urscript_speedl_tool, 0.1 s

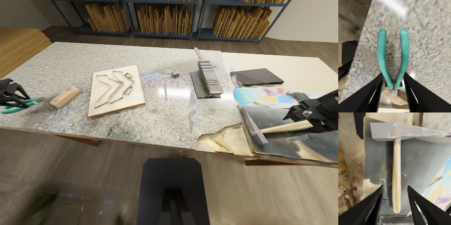R 464 333 138, -1 100 -3, -13 2 99, 52. L -666 354 259, 1 100 -1, -44 2 90, 44. Base. Camera 406, 0 87 50, 100 0 0

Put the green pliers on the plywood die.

speedl(in_tool([0.042, 0.052, -0.098, -0.11, 0.02, 0.49]), a=5) # right
rq_move(120) # right
speedl(in_tool([-0.074, 0.024, -0.058, -0.07, 0.06, 0.48]), a=5) # left
rq_move(255) # left
set_base([0.000, 0.000, 0.00])
